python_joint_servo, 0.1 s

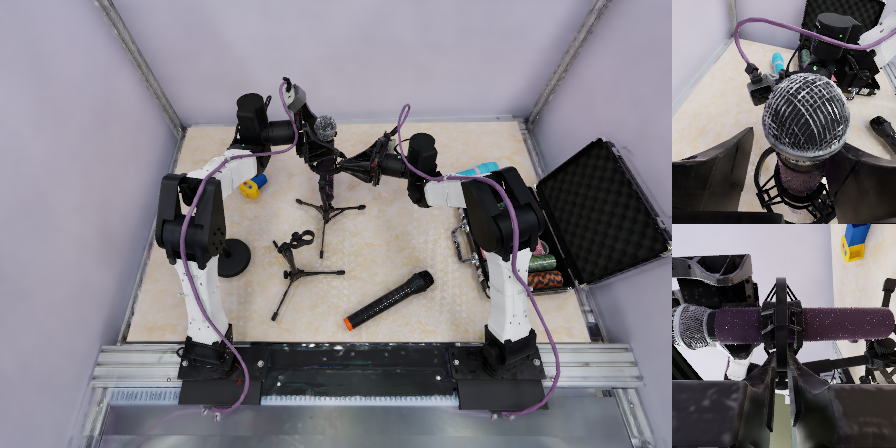R joints 20 126 74 49 -53 99, 441 21 178, 30 95 -3, -22 4 -97, 9. L joints -10 121 88 29 73 -6, 480 51 223, 12 -99 -3, -98 -12 17, 70. Camera -109 18 862, 49 3 -87, 0 -100 -4
right.servo_j([0.352, 2.191, 1.284, 0.853, -0.917, 1.731])
right.gripper.move(0.009)
left.servo_j([-0.181, 2.119, 1.541, 0.503, 1.272, -0.096])
left.gripper.move(0.070)

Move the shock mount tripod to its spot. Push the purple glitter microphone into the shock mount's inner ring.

right.servo_j([0.337, 2.196, 1.285, 0.841, -0.888, 1.751])
right.gripper.move(0.000)
left.servo_j([-0.182, 2.099, 1.544, 0.472, 1.267, -0.091])
